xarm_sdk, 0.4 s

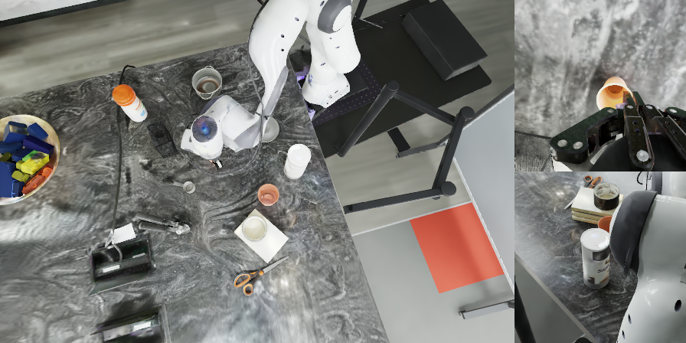R 564 168 59, 1 -13 -99, -10 99 -13, 5. Camera 581 591 1160, -12 -26 -96, -90 43 0
arm.set_servo_cartesian([563.7, 167.6, 59.1, -172.3, 0.0, -173.9])
arm.set_gripper_position(43)

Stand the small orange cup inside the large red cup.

arm.set_servo_cartesian([565.1, 168.7, 58.5, -172.6, -0.4, -173.8])
arm.set_gripper_position(28)
